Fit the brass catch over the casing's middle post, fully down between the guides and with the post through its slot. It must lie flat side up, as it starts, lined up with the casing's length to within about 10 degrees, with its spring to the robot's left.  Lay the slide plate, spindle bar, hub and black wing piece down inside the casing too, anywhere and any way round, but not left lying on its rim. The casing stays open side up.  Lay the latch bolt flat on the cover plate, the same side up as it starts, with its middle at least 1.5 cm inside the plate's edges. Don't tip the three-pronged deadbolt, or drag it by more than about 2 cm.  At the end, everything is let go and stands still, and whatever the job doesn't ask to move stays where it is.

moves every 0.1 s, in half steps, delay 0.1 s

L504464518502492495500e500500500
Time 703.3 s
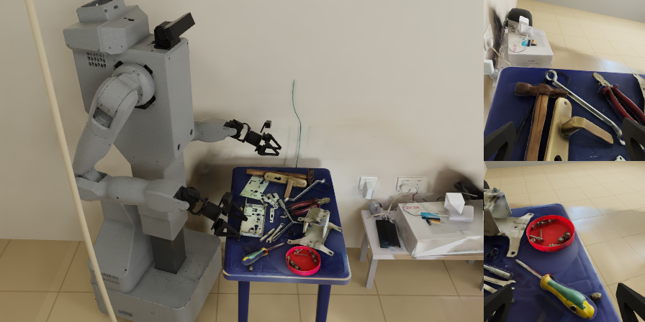C534 R498787571589535471469500405089e349778626 L539784691589535472481474405089e382777717

R499504498 L506388555507474483500e498500501
R499504498 L499322585507460472500e498500501
L490338571504466475500e498500501
L489424531502486489500e500500500
L495492504
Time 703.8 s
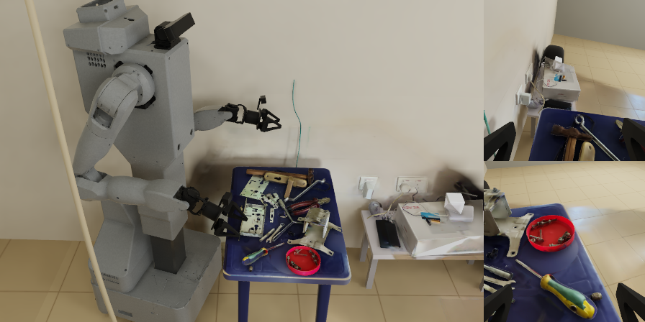C534 R498787571589535471469500405089e349778626 L539755705598521496500480402089e383778717

L497510499
L498506501
L498504501
hold
hold
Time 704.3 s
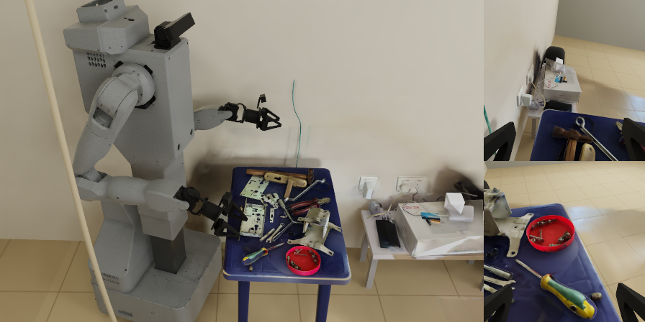C534 R498787571589535471469500405089e349778625 L539755705598521496500480402089e383778717

R509508508497488510460
R516516516496476518460
R522518516493468522460
R523516513492470520467
R521518512492470520482
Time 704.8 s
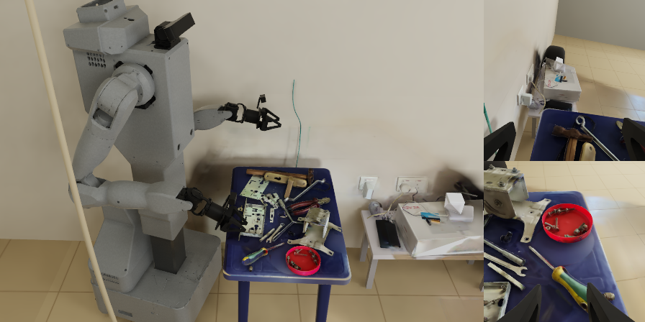C534 R502790575587547487488495401026e351778611 L539755705598522496500480402089e383778717

R522520516493468522495
R522520514493470522500
R522516509490470520500
R523516511492470520500
R523518511493470522500
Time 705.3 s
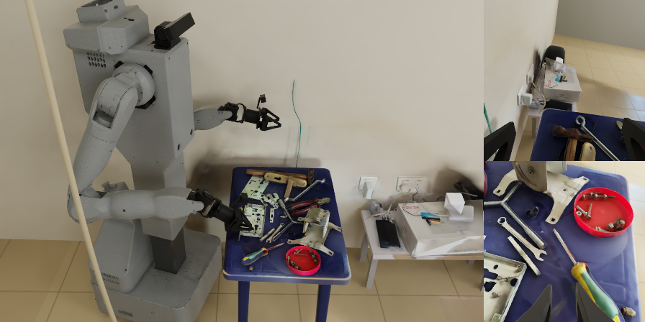C534 R506796581579561506514492401020e357778590 L539755705598522496500480402089e383778717

R523516507491472522500
R523512507490470520500
R528514507492470520500
R530520507492472520500
R531520504490472520500
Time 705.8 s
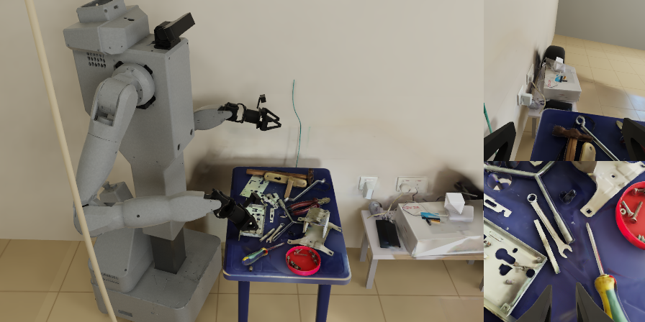C534 R511803588559577524545493411020e371772566 L539755705598522496500480402089e383778717

R529518505491472518500
R520506497493482511500
R518506490493482511500e550470449
R512514498493478517500
R508514499496482514500
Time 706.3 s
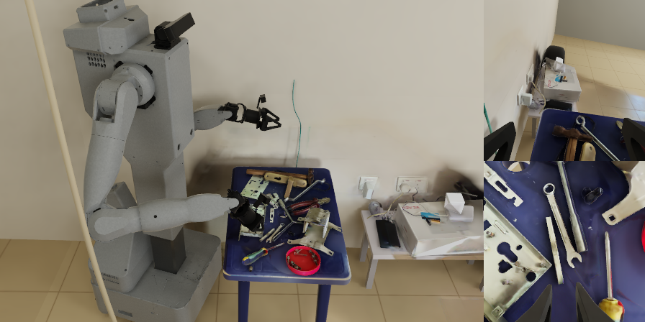C534 R514807591544584531562496422020e384767554 L539755705598522496500480402089e383778717

R518500485493482511500
R512506492493478515500
R507504496496482512500
R514500485496494501500
R508506487
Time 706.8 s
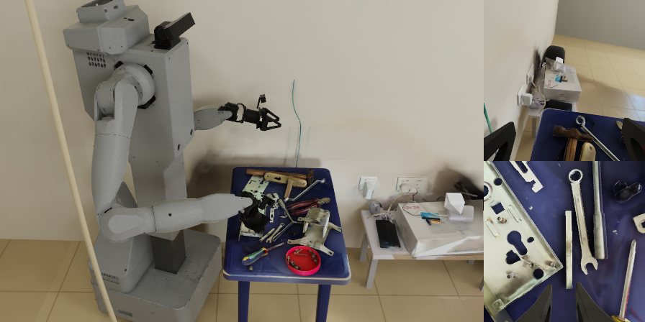C534 R517808591530589533574501432020e395761546 L539755705598522496500480402089e383778717

R497518499
R496520501
R496512501
R499506503
hold
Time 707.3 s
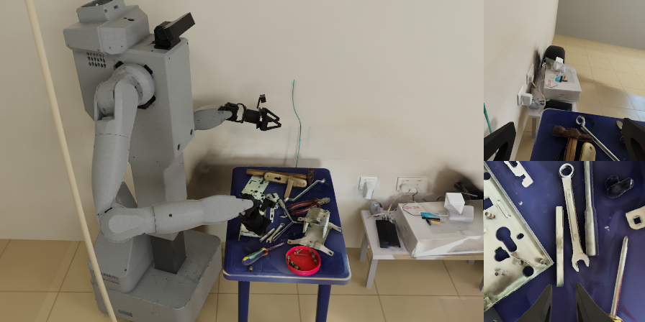C534 R516811590529590533574501432020e396761545 L539755705598522496500480402089e383778717

hold
R498514501
R496526499500498500500
R492534501500496500500
R491534503
R494528502
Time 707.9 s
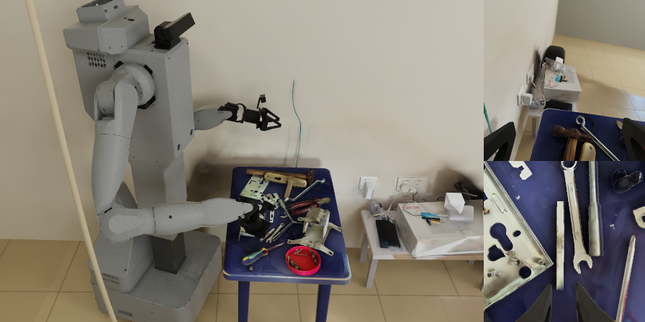C534 R515816590529590534575501434020e395761546 L539755705598522496500480402089e383778717

R496526501
R498520501
R498516501
R499514503
R501512502
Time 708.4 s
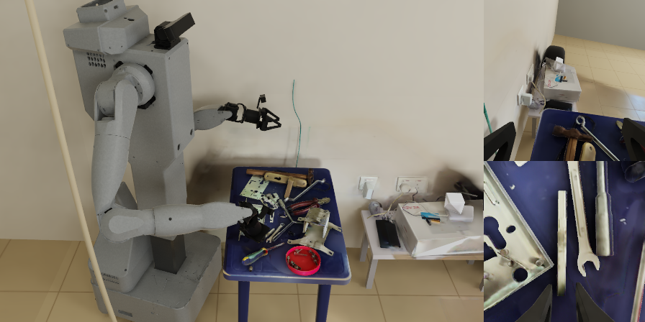C534 R515820590529590534575501434020e394762548 L539755705598522496500480402089e383778717

R499512503
R499510503
R498508501500500500479
R498508501500500500479
R499508498498500501492
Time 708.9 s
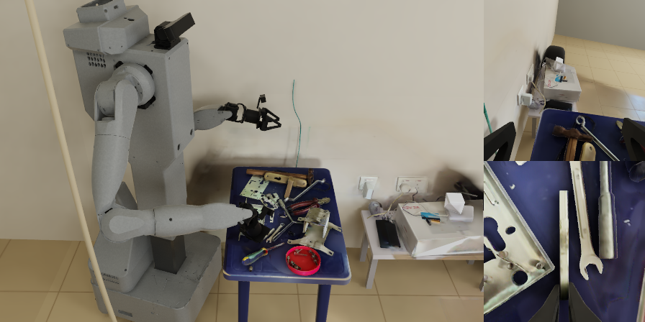C534 R515821590529589534575501434007e395763548 L539755705598522496500480402089e383778717

R497508499498500501493
R497508499498500501494
R497508499498500501494
R499504496
R502502495
R506494494
R510488492
R508478493
R509470495
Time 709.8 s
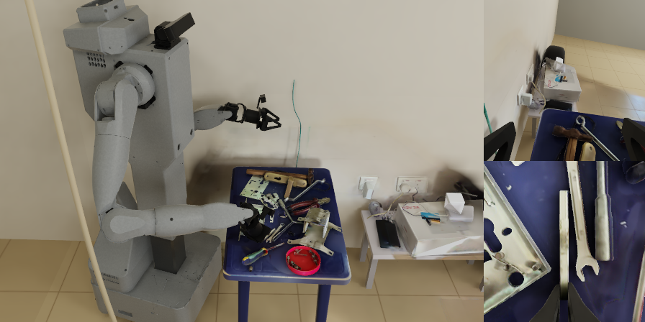C534 R516821590529590534575501434007e395763548 L539755705598522496500480402089e383778717

R508450497
R506436498
R508450497e502494495
R507476496e503502501
R503494501
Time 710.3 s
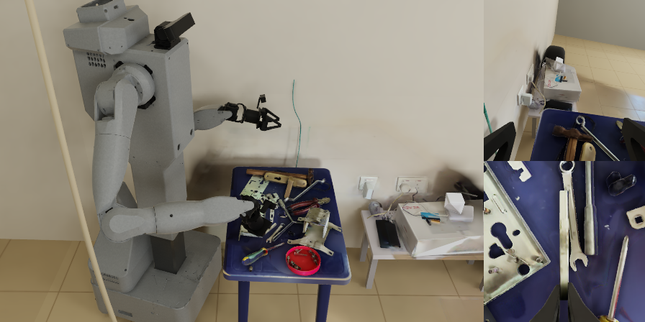C534 R518811587530590532575499434007e396761546 L539755705598522496500480402089e383778717

R497498510
R498496507
R499494504
R501496502
hold
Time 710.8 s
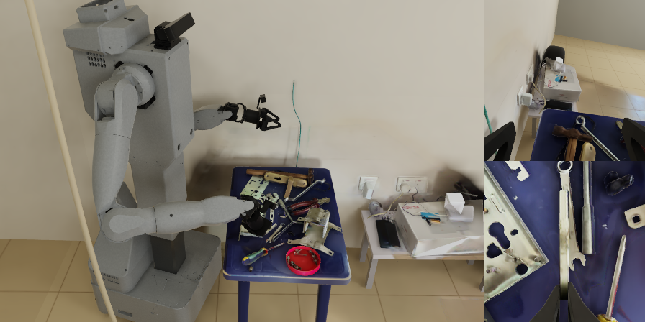C534 R517812589528590533575500434007e396760545 L539755705598522496500480402089e383778717

hold
R484496516503486501494
R469496532503472501494
R462492538499466498494
R466490531497468497494
R467490533497468497494
R469488532499466496494
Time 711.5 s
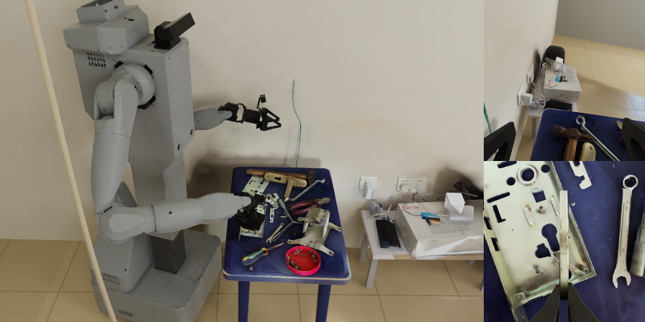C534 R508812598518590540589503454007e395758542 L539755705598522496500480402089e383778717

R467494533499466498494
R469500532499468498494
R485500518499482498494
R492508509499480498494
R494518506497472499494
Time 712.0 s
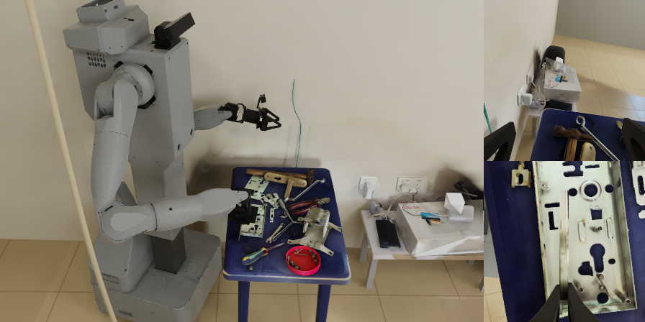C534 R500812606508590544597502477007e396755540 L539755705598522496500480402089e383778717

R499512503499480498494
R505512496
R505516496
R503518501
R503518501
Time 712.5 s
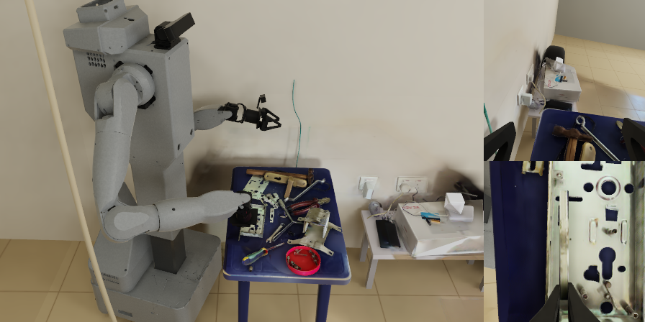C534 R500816605504590543599501488007e398755540 L539755705598522496500480402089e383778717

R501518502
R501512502
R499512503
R500514500
R501512502
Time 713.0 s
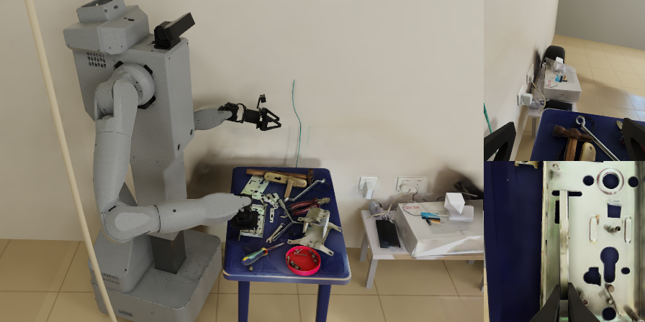C534 R500819605505590543599501488007e398756541 L539755705598522496500480402089e383778717

R501506502500500500514
R501502502500500500508
R500502500499500498505
hold
hold
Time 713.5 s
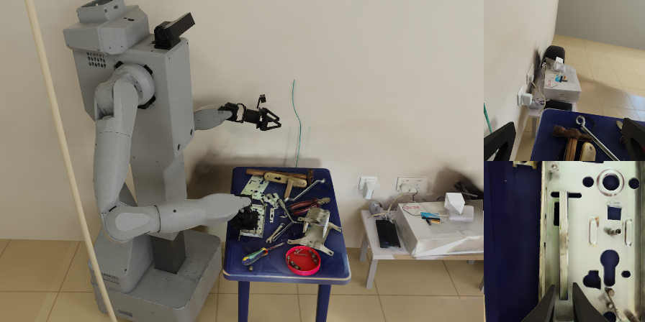C534 R500820606505590544599500487014e398756541 L539755705598522496500480402089e383778717

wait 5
R504492499
R508482497
R511472496
R509466497
R501452523493506504522
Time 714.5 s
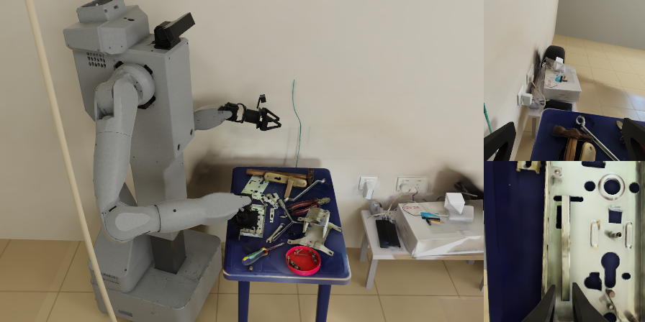C534 R500818606504590544599501488014e399756541 L539755705598522496500480402089e383778717

R489446548486512509522
R484458571487508506512
R483476580493506504500
R485488568495506504500
R482492565493506504500
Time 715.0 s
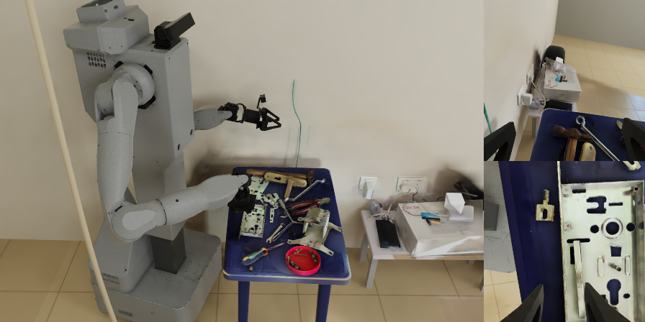C534 R497809619503593536598505480035e403758543 L539755705598522496500480402089e383778717

R483490567491506505500
R485486567493506504500e517530538
R492490558494506502500e512532542
R493500547496506501500
R484508541498504505500
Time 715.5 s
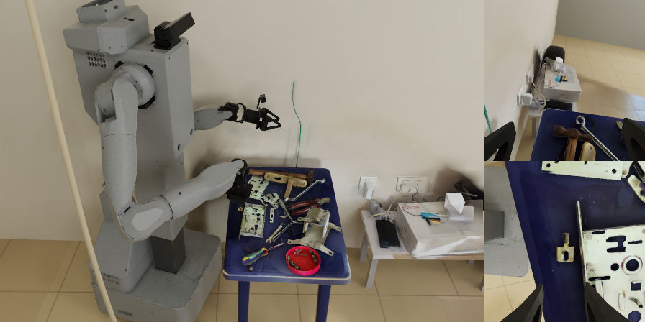C534 R492809634501596528596507474035e406765553 L539755705598522496500480402089e383778717

R488508532498506505500e474552572
R490508533499504504500
R488506532501502504500
R493502517
R501504504
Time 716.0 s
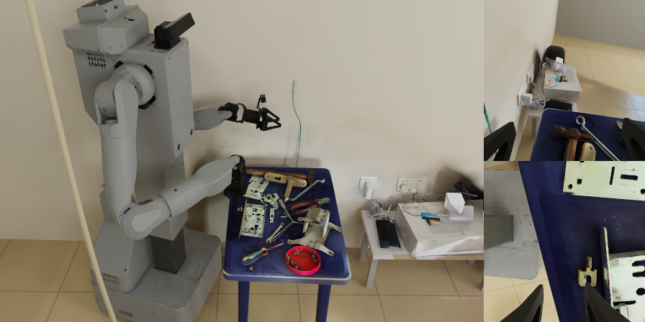C534 R489811640499596526596509472035e403773564 L539755705598522496500480402089e383778717

R504510499e491510518
R506512498e490512520
R499514503
R494508506
hold
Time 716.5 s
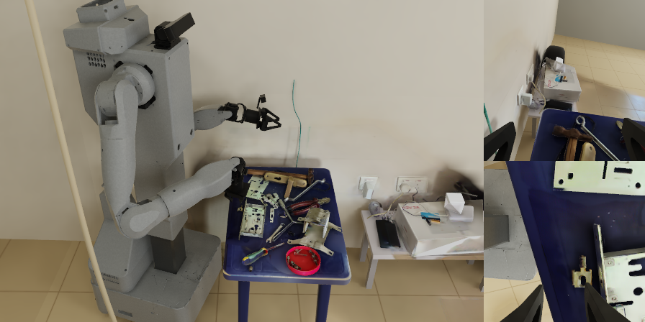C534 R490813639500597526595508470035e401775567 L539755705598522496500480402089e383778717

hold
R503498501
hold
R500514500498494501500
R500528500498488501500
R500530500500492500500
R502522499
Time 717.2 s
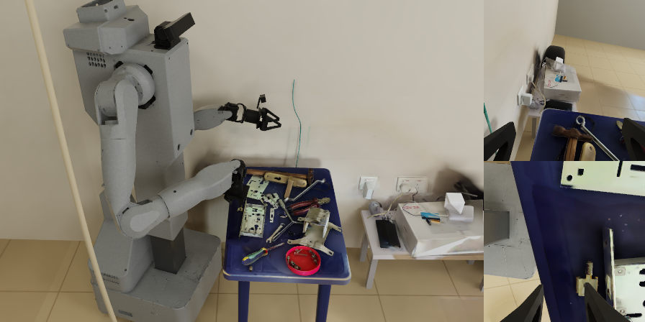C534 R490817639498597525597508476035e400775568 L539755705598522496500480402089e383778717

R501516502
R497514503e487510519
R500512500e488510521
R497510503
R497510503
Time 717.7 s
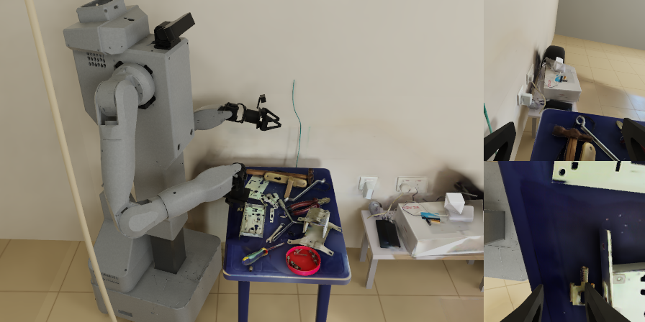C534 R491820639499597525597507475035e399777571 L539755705598522496500480402089e383778717

R498510501
R497510499
R495508498
R487508498
R477508501
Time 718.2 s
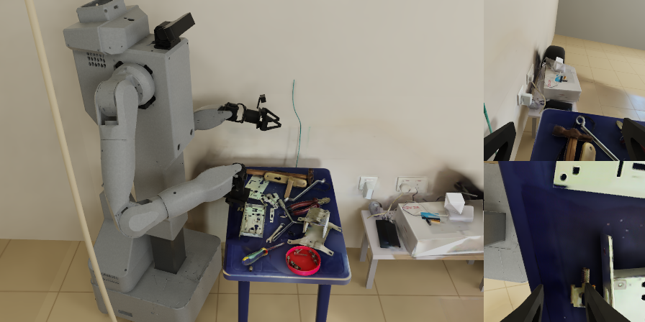C534 R491820640499597526597507476035e398777572 L539755705598522496500480402089e383778717

R472508503e472506512
R470508500e468506511
R475506502
R484502501
R497494497
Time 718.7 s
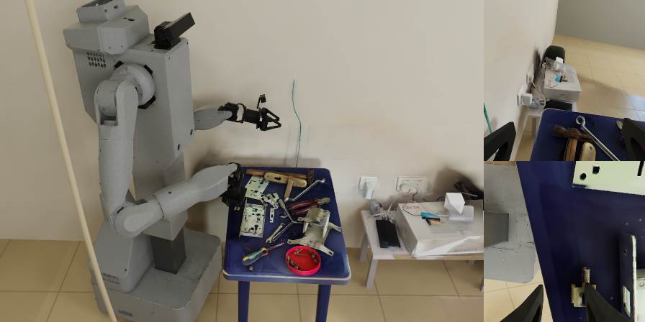C534 R487820641500596526597507475035e395778573 L539755705598522496500480402089e383778717

R502488495
R507480496
R510472492
R521470487
R531472479e524496496
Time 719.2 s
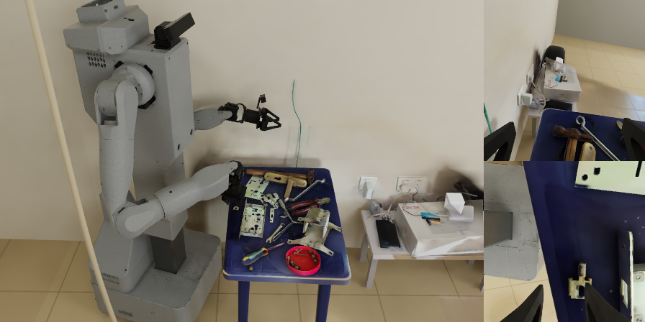C534 R487817640497596526597509476035e396777572 L539755705598522496500480402089e383778717

R524488483e515500501
R512506492
R501510502
R495506504
hold
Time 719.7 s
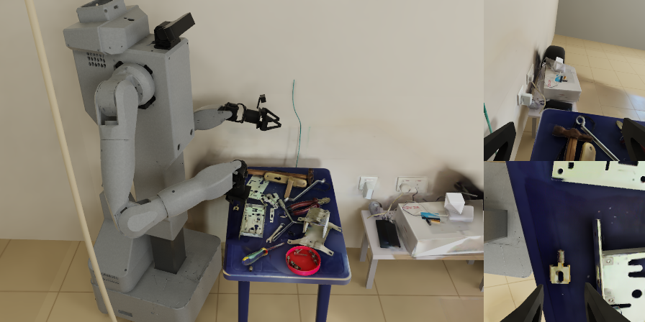C534 R491815637498597526597508475035e399777571 L539755705598522496500480402089e383778717

hold
hold
R496510508500498500500
R491522518500496500500
R493526515
R492524509
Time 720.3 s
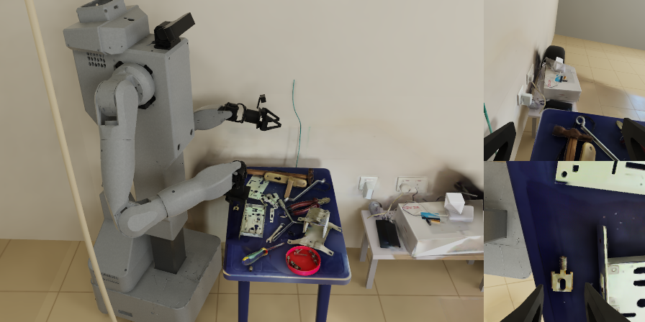C534 R491817639498597526597508477035e398777572 L539755705598522496500480402089e383778717

R498518501
R501514497
R502510499
R502510499
R500508500
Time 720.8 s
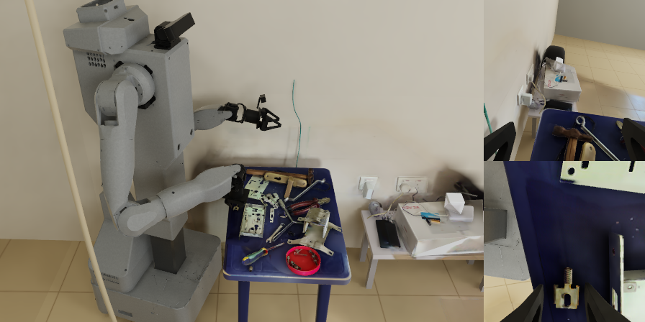C534 R490821640498597525597508477035e397778574 L539755705598522496500480402089e383778717

R500510500
R501510497500500500464
R501508497498500501464
R494506500499500503479
R496506499499500503483
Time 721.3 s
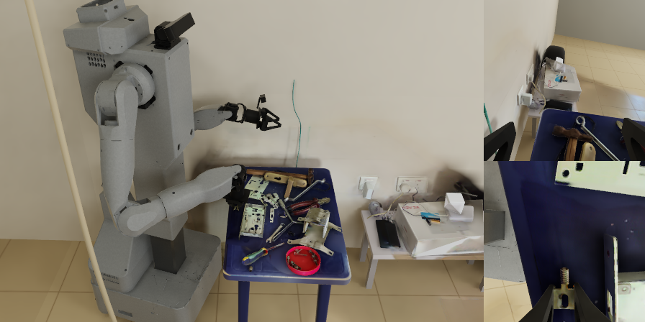C534 R491822640499597526597507478017e397778575 L539755705598522496500480402089e383778717

R497506497499500503483
R497506497498500501483
R501496497
R505486496
R507474496
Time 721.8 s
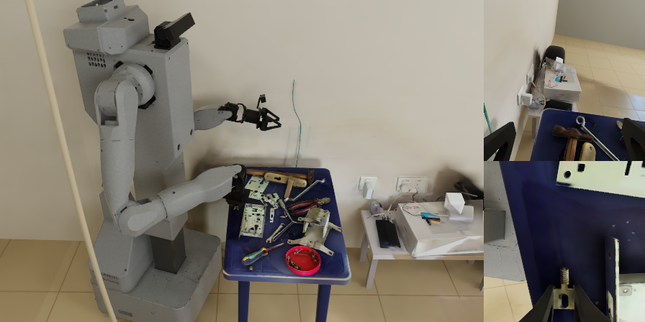C534 R490821640497597526597508478017e398778574 L539755705598522496500480402089e383778717

R509466495
R513448495
R509436497
R508454497
R508480497
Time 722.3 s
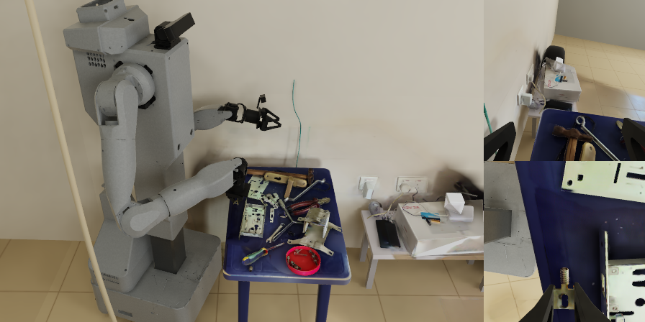C534 R491811640498597525597508478017e401777572 L539755705598522496500480402089e383778717

R503496497
hold
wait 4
R522498478
R543498458500498500490
R552500448
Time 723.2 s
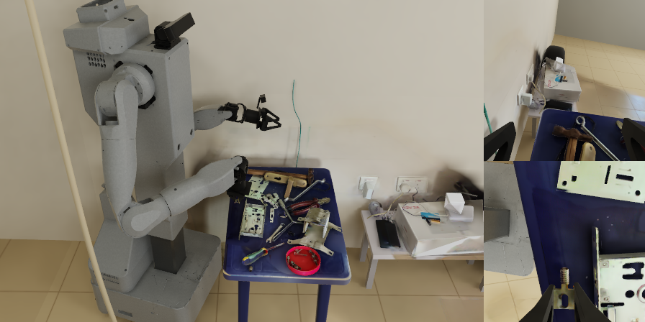C534 R493812638497597525597509478017e403776570 L539755705598522496500480402089e383778717

R557494445499496498490
R552496448e541476465
R549498452e541472460
R535496461
R531500468499498498490
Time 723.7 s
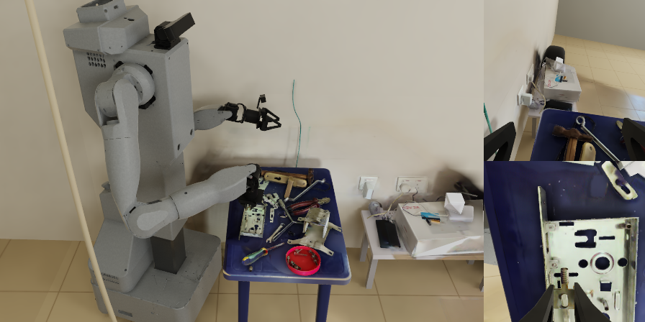C534 R506811624497597525597509479017e411772564 L539755705598522496500480402089e383778717

R524508477500496500490
R523512480e523482480
R523506481499496498490e523478475
R524498477
R525498475
